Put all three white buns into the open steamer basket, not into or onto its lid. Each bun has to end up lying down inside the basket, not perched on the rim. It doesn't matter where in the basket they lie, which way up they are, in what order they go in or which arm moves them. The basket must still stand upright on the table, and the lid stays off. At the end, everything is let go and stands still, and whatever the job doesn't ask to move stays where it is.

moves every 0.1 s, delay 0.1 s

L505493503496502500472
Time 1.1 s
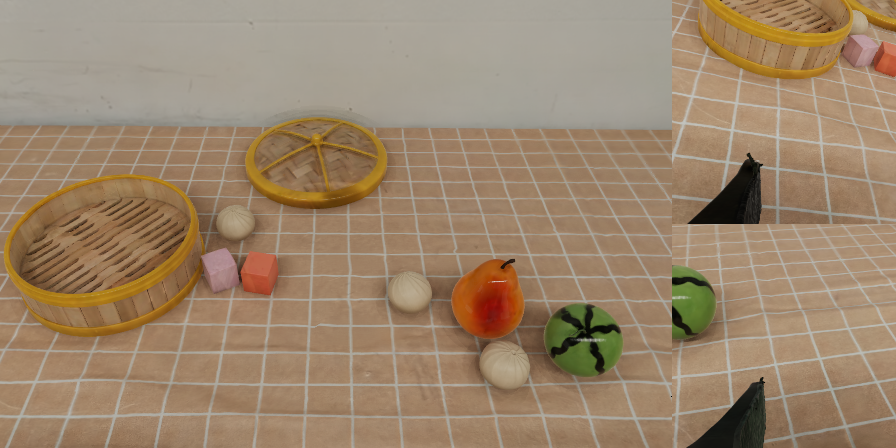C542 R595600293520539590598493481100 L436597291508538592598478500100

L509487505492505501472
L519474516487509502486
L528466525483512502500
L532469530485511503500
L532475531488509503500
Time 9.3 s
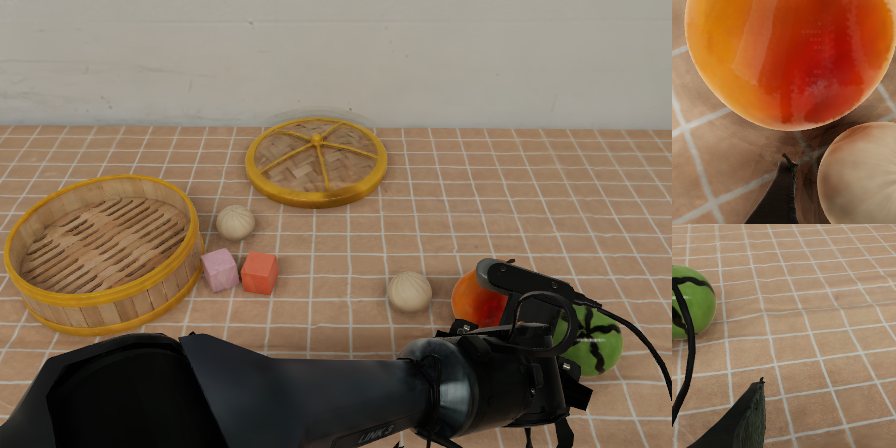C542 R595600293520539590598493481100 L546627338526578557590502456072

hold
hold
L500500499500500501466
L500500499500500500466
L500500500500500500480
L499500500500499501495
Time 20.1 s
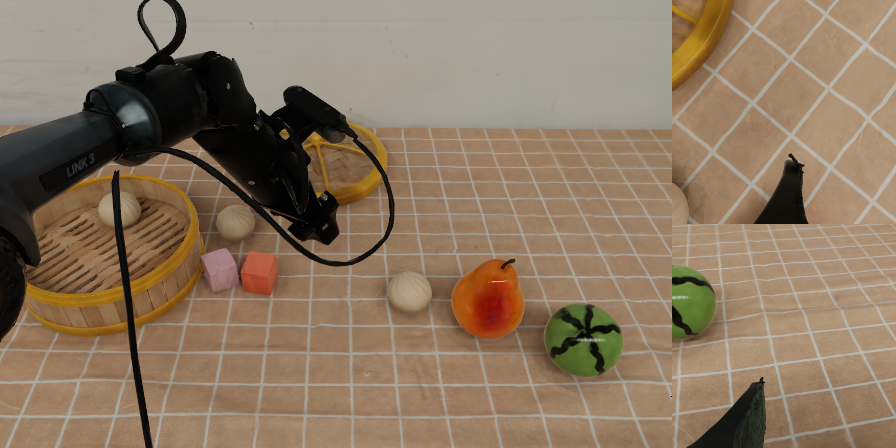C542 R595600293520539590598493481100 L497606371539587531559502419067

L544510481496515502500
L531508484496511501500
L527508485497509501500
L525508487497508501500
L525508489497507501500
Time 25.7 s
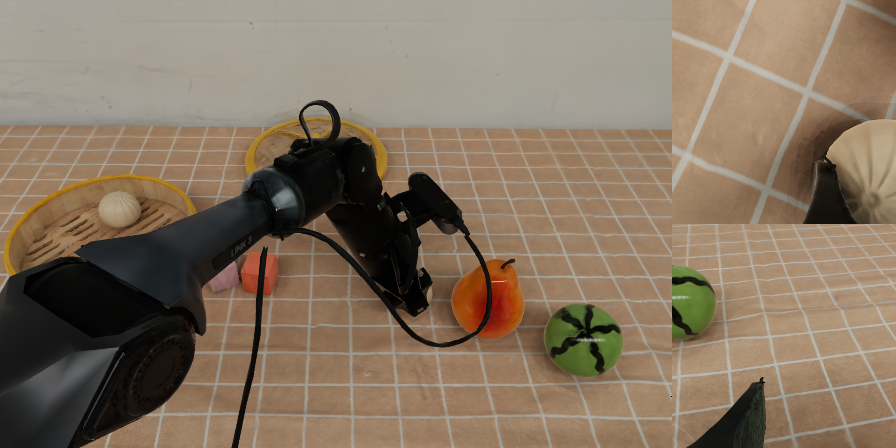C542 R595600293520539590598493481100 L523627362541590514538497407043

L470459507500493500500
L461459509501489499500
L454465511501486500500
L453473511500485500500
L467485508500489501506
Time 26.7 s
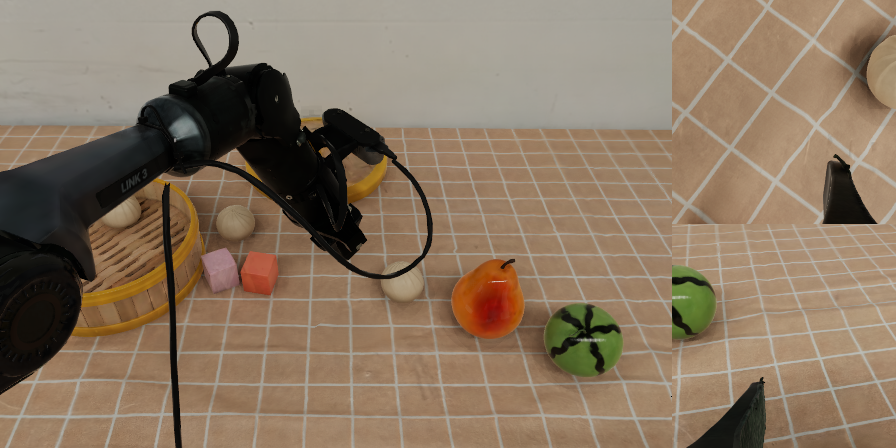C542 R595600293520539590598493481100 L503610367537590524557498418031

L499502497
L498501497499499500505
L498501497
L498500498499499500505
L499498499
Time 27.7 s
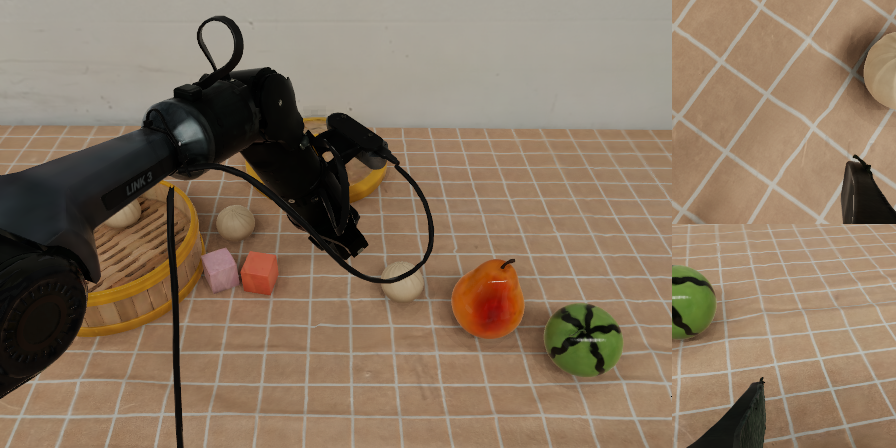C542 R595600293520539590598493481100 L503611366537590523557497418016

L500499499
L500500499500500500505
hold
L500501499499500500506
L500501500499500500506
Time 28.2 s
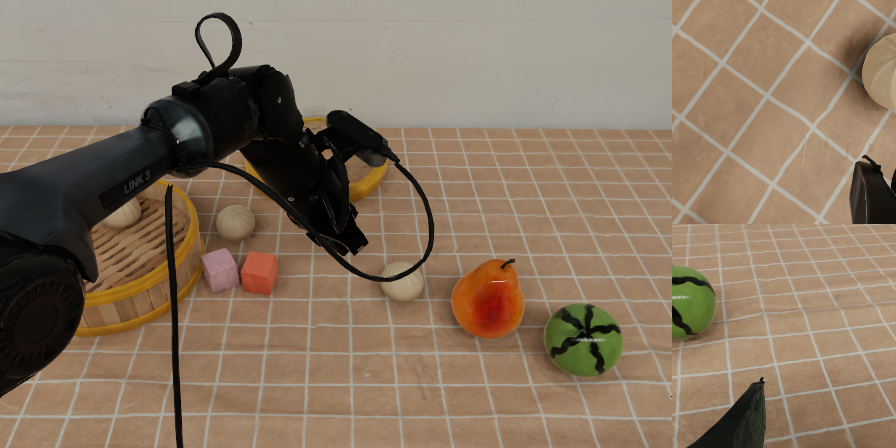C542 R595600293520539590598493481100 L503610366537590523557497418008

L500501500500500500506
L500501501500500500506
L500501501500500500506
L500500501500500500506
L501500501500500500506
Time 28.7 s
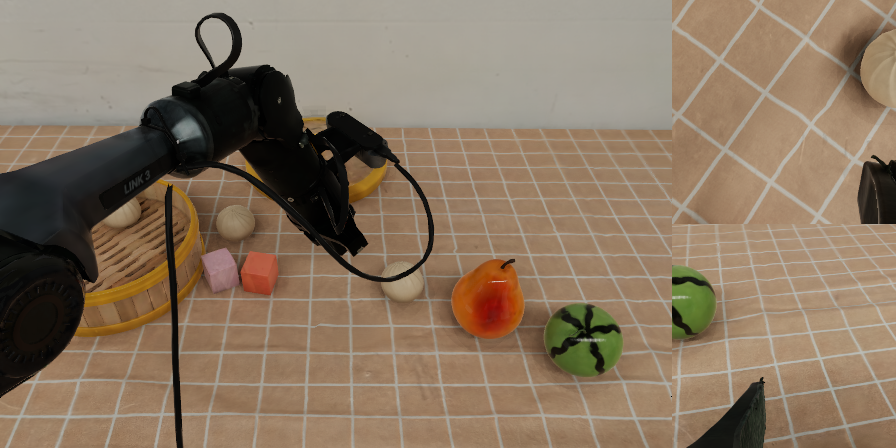C542 R595600293520539590598493481100 L503611366537590522557497418001

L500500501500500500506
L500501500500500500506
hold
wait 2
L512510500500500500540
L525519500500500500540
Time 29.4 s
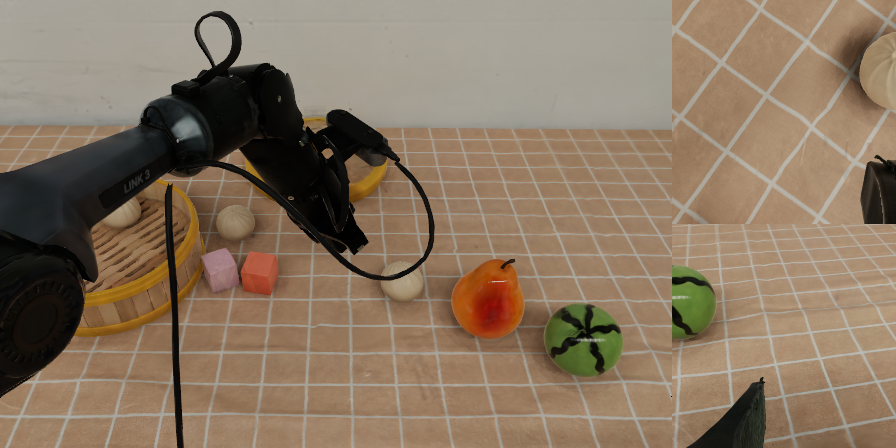C542 R595600293520539590598493481100 L503611366537590522557497418013

L529521500501500499540
L531521500502501499540
L527519503503501499527
L524516505504501498510
L520514504504500499500
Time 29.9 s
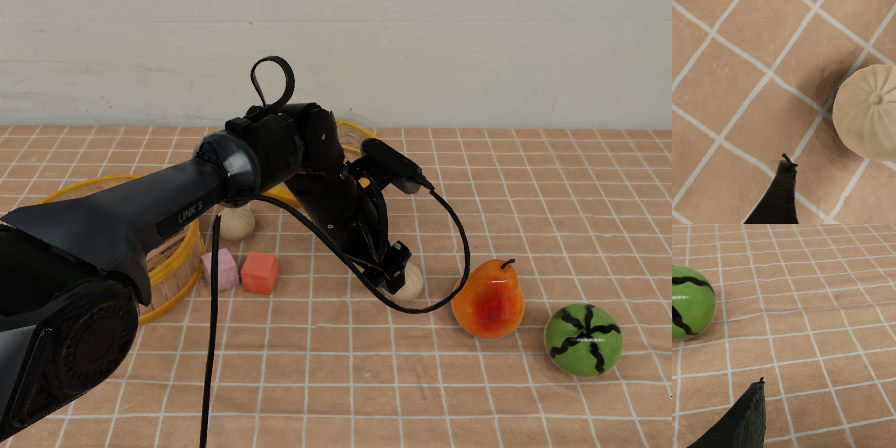C542 R595600293520539590598493481100 L514620365538590522557496418073

L514508503503500499500
L511507503
L508507504
L508508504
L508508503
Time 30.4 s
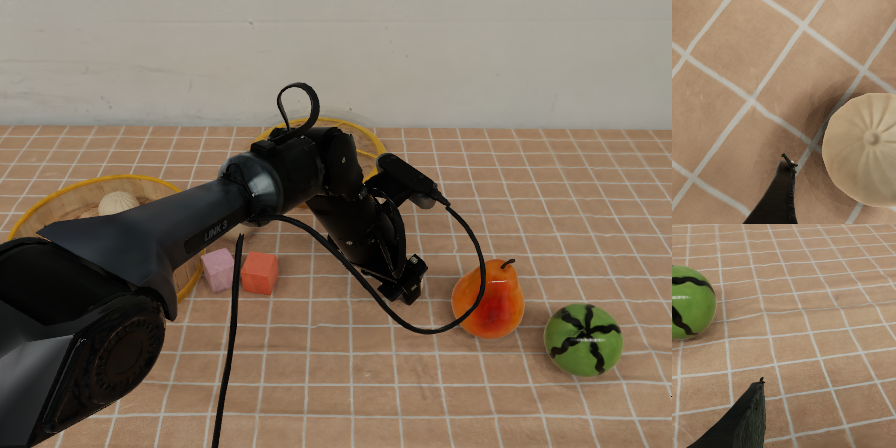C542 R595600293520539590598493481100 L518624366539589523557496418073

L508507503
L508507503
L507506503
L506505503
L504502503
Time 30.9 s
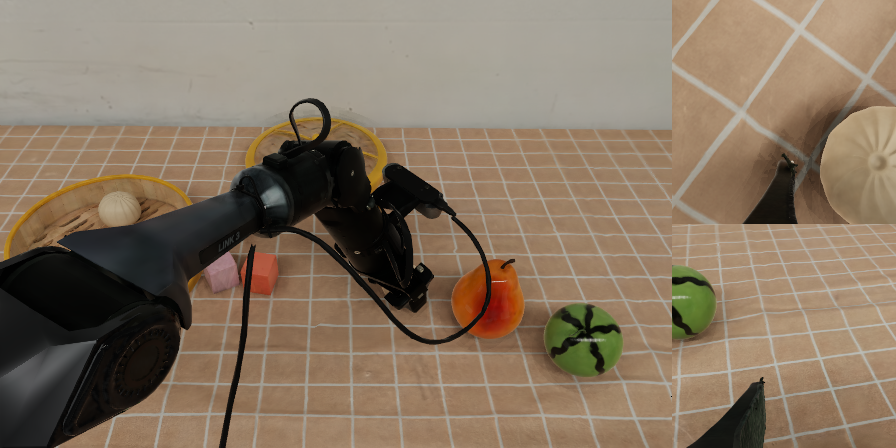C542 R595600293520539590598493481100 L520628366539589523557496418073

L503500503
L503499502
L502499502
L502499502
L502499502
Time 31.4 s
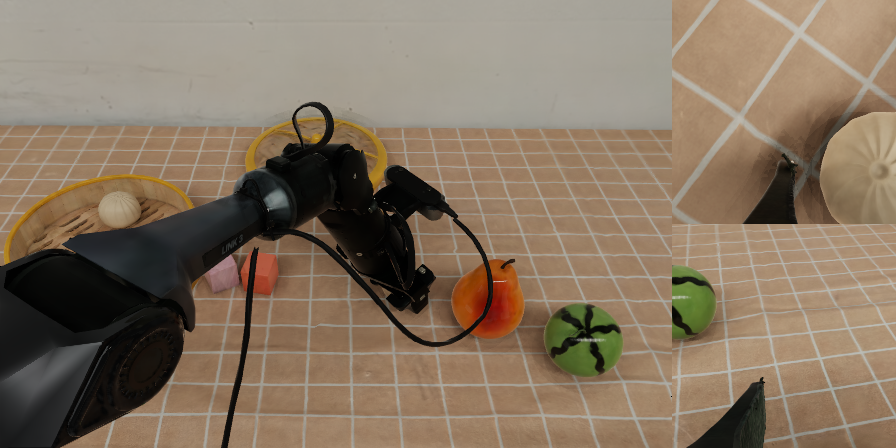C542 R595600293520539590598493481100 L521628366539589523557497418073

hold
hold
hold
hold
L500501500500500500465
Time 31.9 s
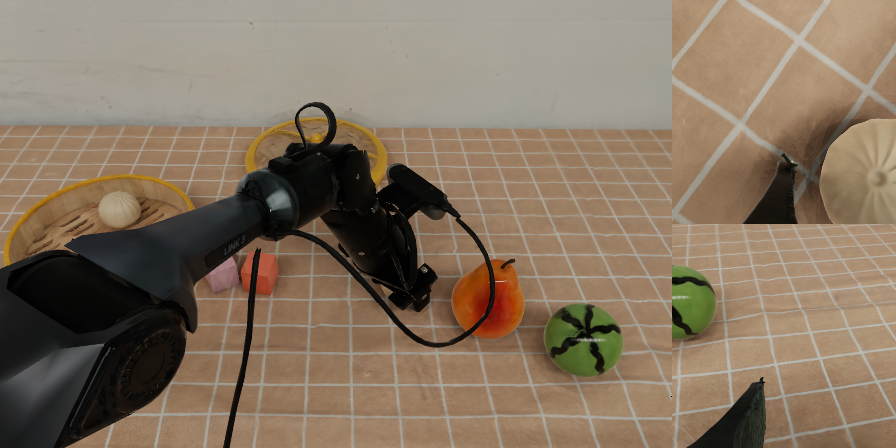C542 R595600293520539590598493481100 L521628367539589524557497418073

L500501500500500500465
L500500500500500500479
L500500500500500500494
L500500500500500500495
L500500500500500500495
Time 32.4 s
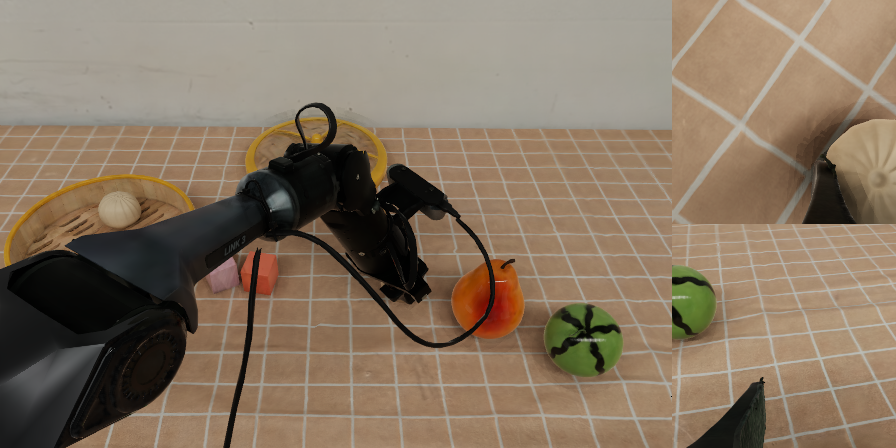C542 R595600293520539590598493481100 L521628367539589524557498418043

L497491500500500500495
L495482500500500500506
L482469503500497500500
L469457505501494500500
L460456507501491499500
L454463509501488500500
L453472507500487500500
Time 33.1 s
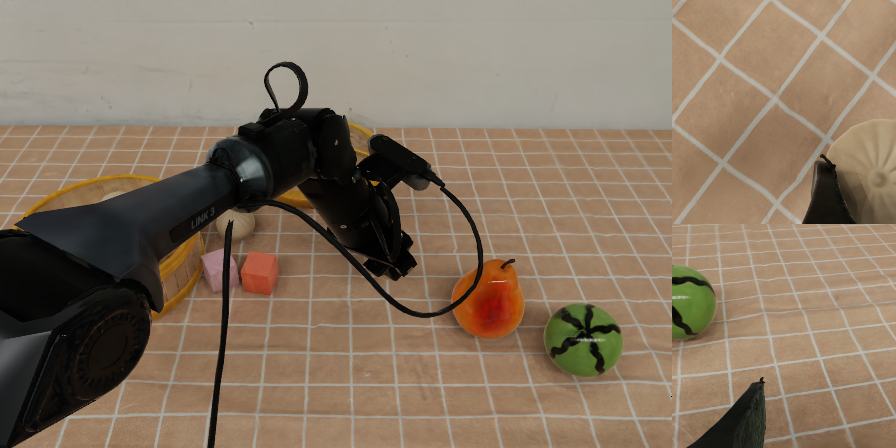C542 R595600293520539590598493481100 L512615368538588528562498422043

L467482504500491500500
L467483505500490500500
L463483506501488500500
L457481507501486499500
L466483506502489499500
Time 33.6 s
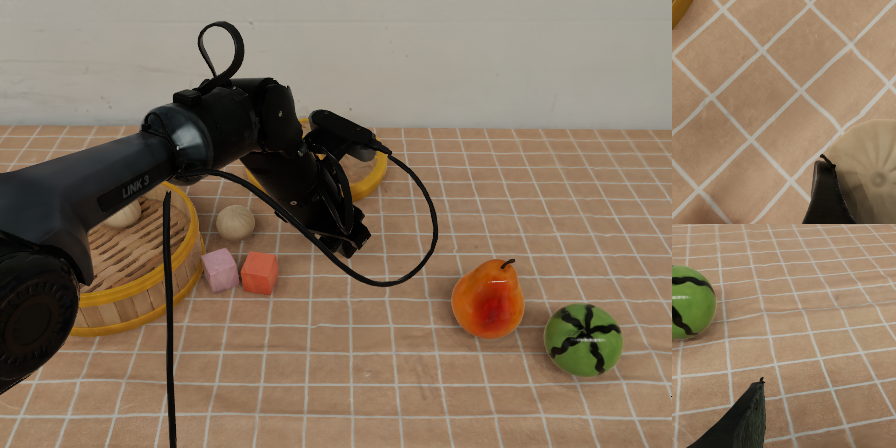C542 R595600293520539590598493481100 L498611370532589532574498432043

L464484507502488499500
L461484507502486500500
L456484507501484500500
L467486506501488500500
L465487506502488500500
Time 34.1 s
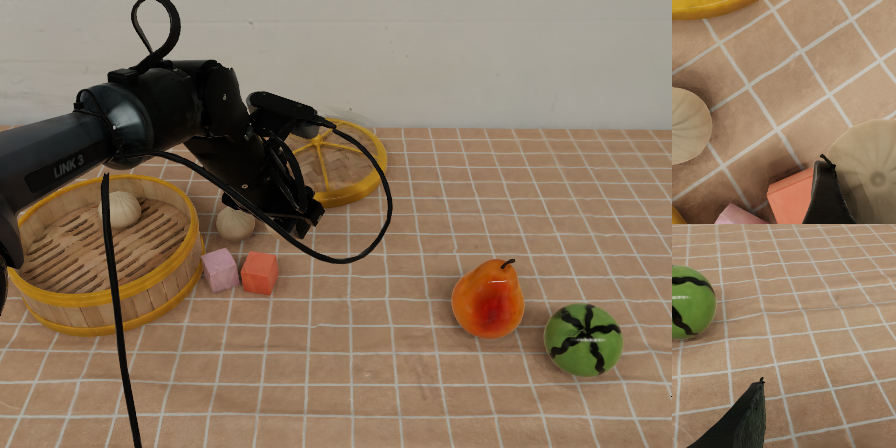C542 R595600293520539590598493481100 L483606373525589538585499447043

L461487506502486500500
L456487506501484499500
L466488505501488499500
L464490505502488500500
L461491505502487500500
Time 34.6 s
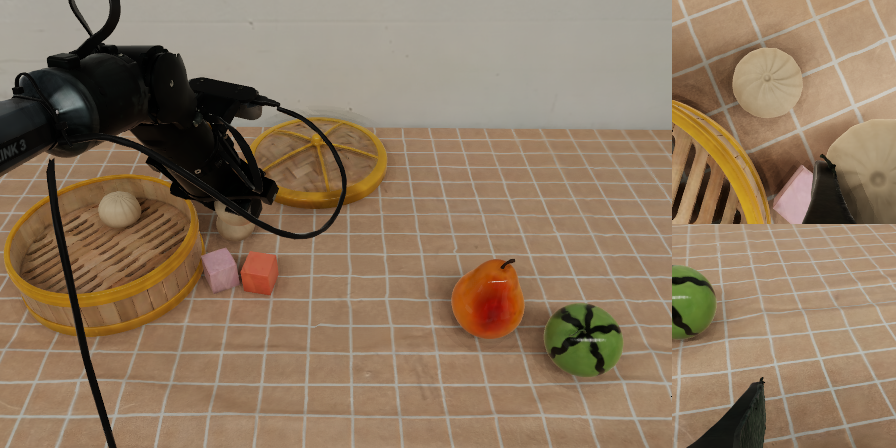C542 R595600293520539590598493481100 L470604375518589542593499462043

L455492506502485500500
L465492505502489500500
L463495505502489500500
L461499505501489500500
L456502505501487500500
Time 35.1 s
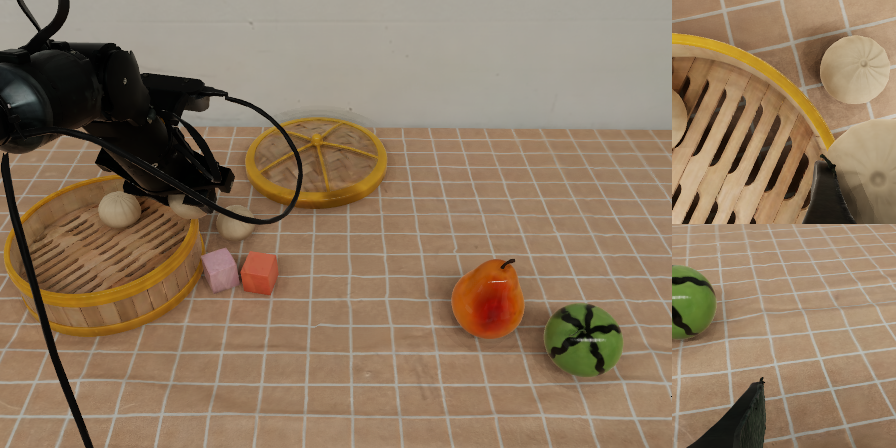C542 R595600293520539590598493481100 L456604377511589545597499477043

L465500504501490500500
L467509503501491500500
L470515503501492500500
L473518503501492500500
L479520502501494500500
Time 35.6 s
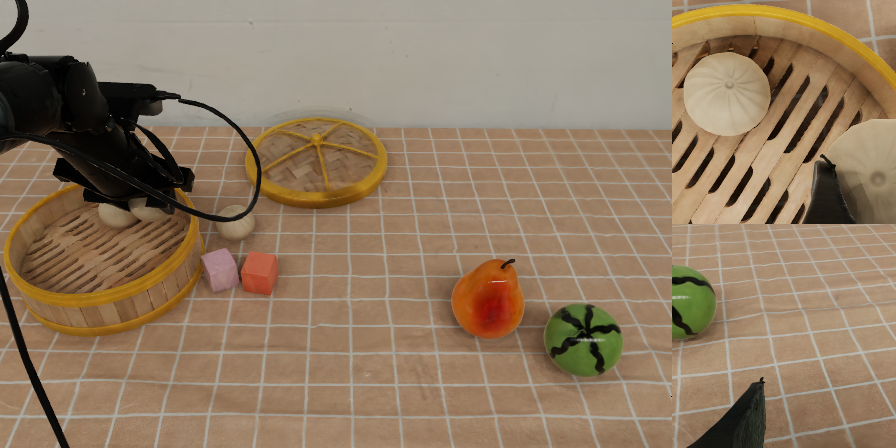C542 R595600293520539590598493481100 L444608378505588547599499490043

L485521501500496500500
L490520500
L492517500500498500500
L492514499
L492512500
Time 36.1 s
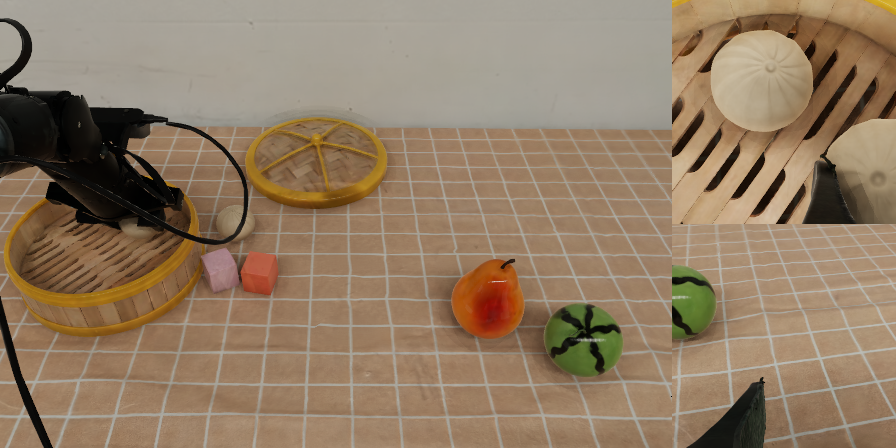C542 R595600293520539590598493481100 L441615379504588547600499493043

L493510500500498501500
L493510499
L494510499
L494510498
L495507498
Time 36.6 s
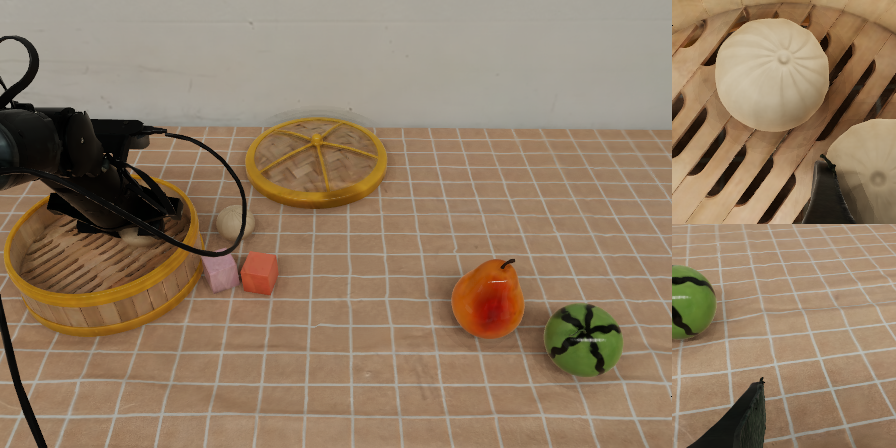C542 R595600293520539590598493481100 L440619379503588547600500494043

L495504498
L495502499
L495502499
L495501499
L496501499
L497501499
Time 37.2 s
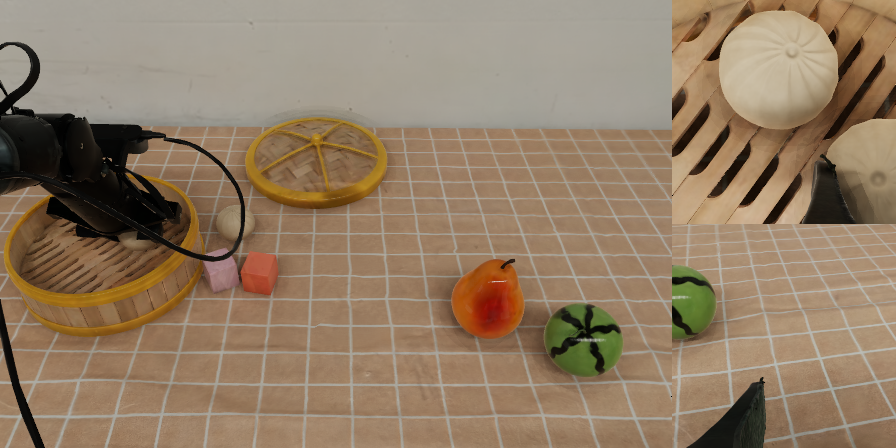C542 R595600293520539590598493481100 L439620379503588547600500495043

hold
hold
hold
hold
L500499500500500500525
L500498500500500500525
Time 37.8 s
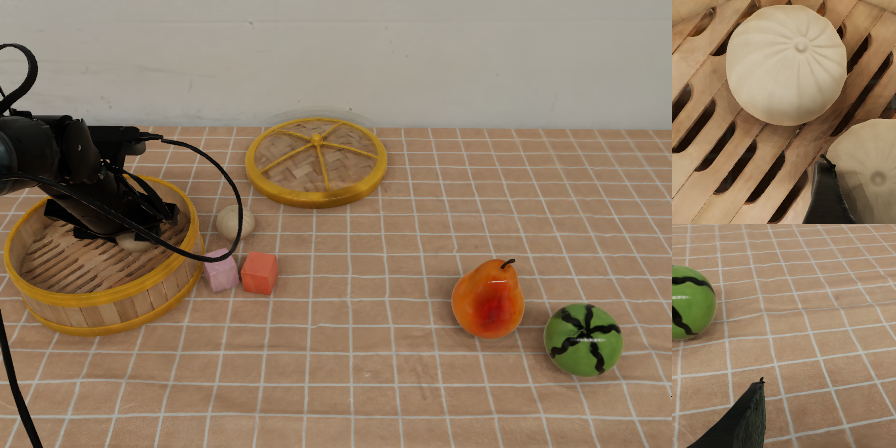C542 R595600293520539590598493481100 L438620379502588547600500495053

L502486500501500500514
L503474500
L510463502500505502500
L516455504500510505500
L524460505499515508500
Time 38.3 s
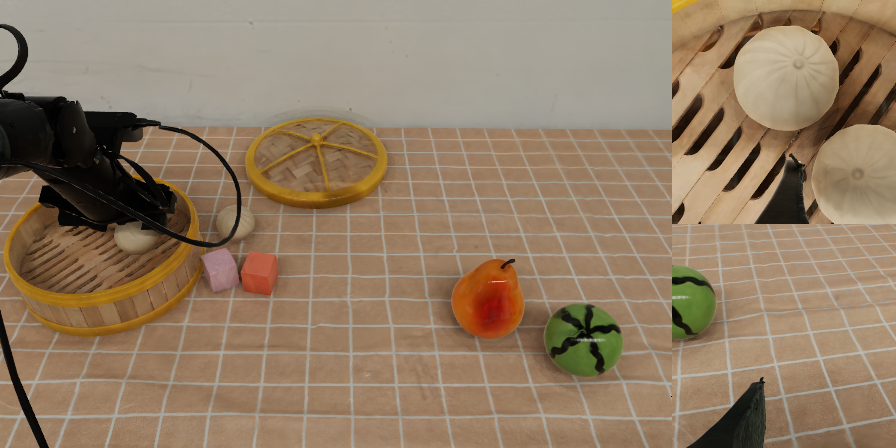C542 R595600293520539590598493481100 L439612380502588547600502493067

L532468504498519510500
L537480504497520510500
L538491504496521511500
L538501504495521512500
L538505504495521512500
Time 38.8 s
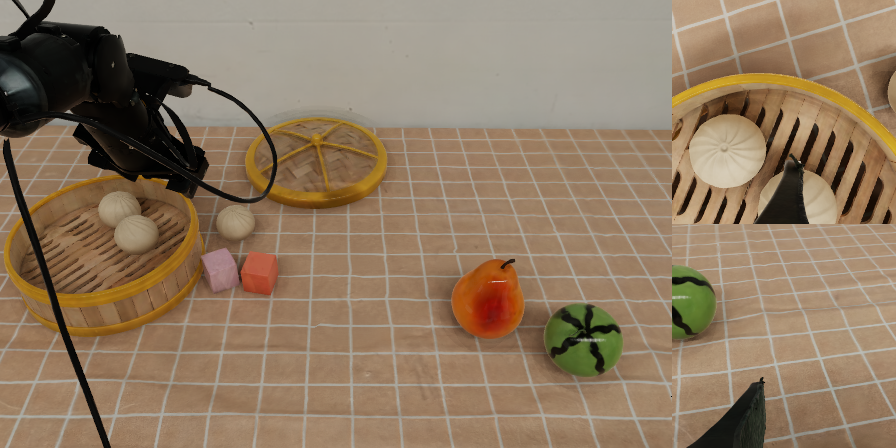C542 R595600293520539590598493481100 L452602384503589546593515466067

L537508505496519511500
L533509505497516509500
L528509504497513508500
L518506501497509505500
L514507501497507504500
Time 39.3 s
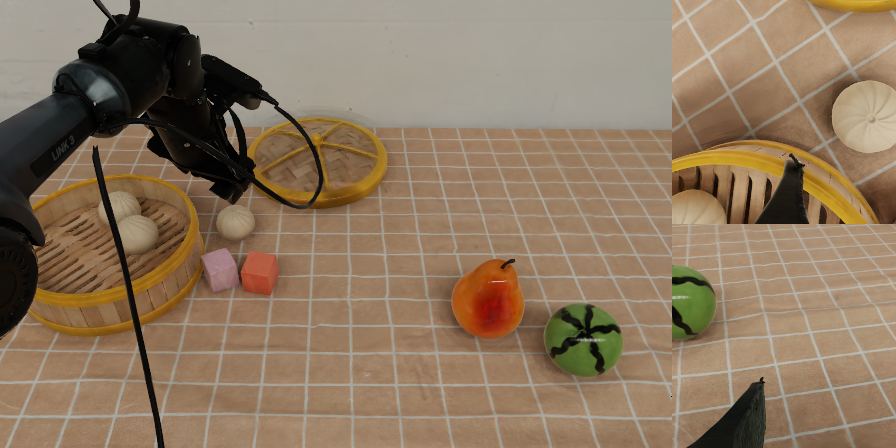C542 R595600293520539590598493481100 L464605387502590543581524446067

L511508501498505503500
L512509501498505503500
L511508500498504503500
L509508500497503502500
L506508500496502502500
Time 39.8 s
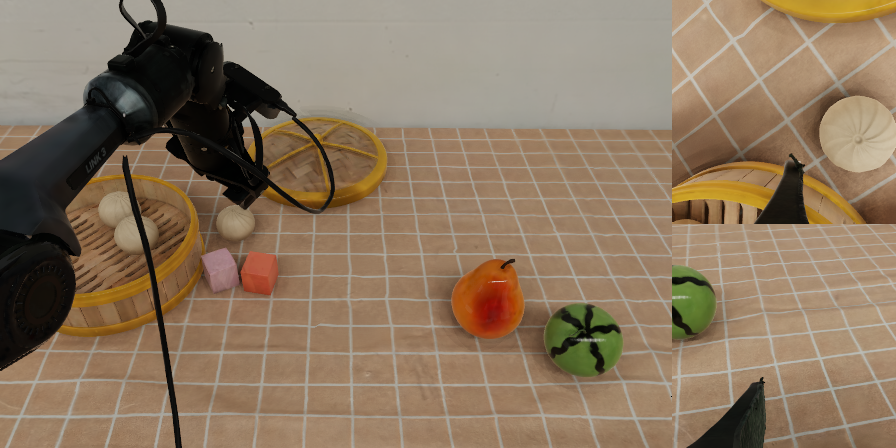C542 R595600293520539590598493481100 L467608389501591542577526442067

L505509499496501501500
L505510498495501501500
L505508498496501501500
L505505497497501501500
L505503496
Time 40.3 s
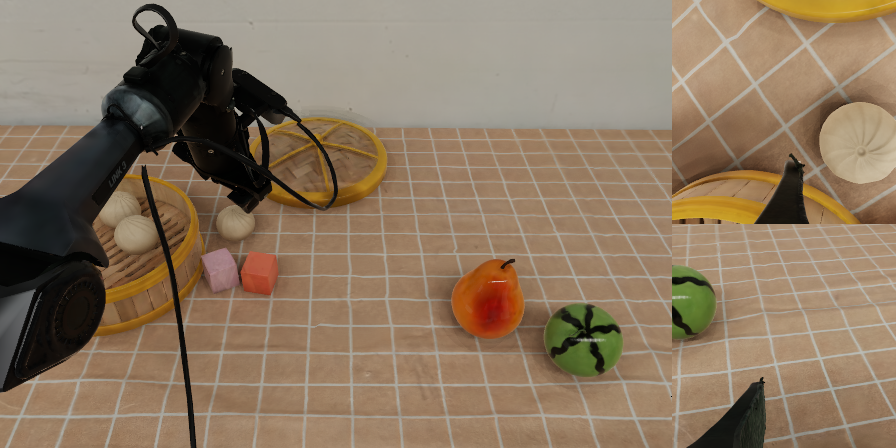C542 R595600293520539590598493481100 L467611390500592539576525440067

L505501496
L505501496
L505501496
L504500497
L502500498
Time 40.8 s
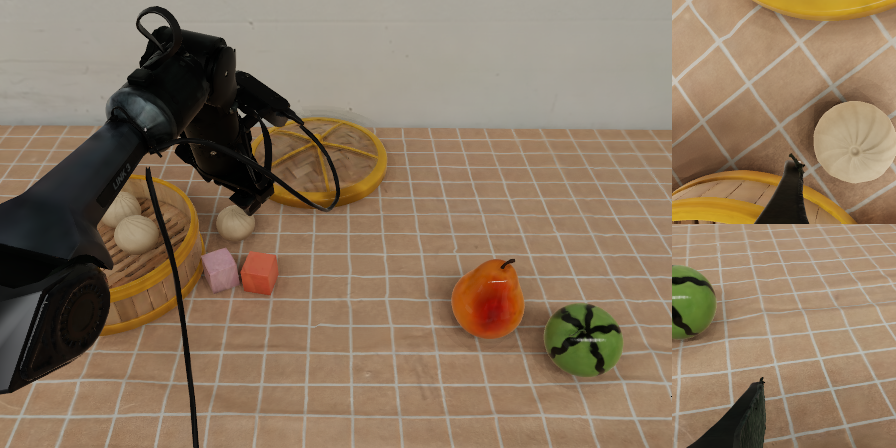C542 R595600293520539590598493481100 L468611389500593538576525440067

hold
hold
hold
L499512504500500499507
L498522507500500499507
L497527508
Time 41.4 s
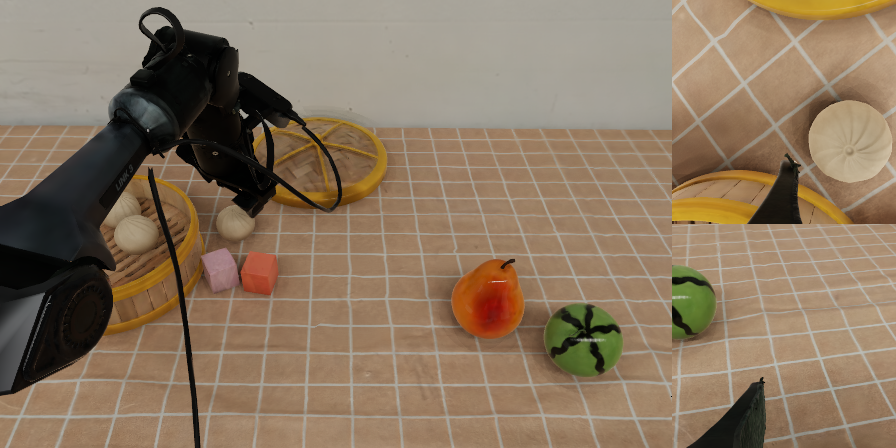C542 R595600293520539590598493481100 L469613390500593538576525439073

L497522506
L497518506
L497515506
L496513507
L497511507
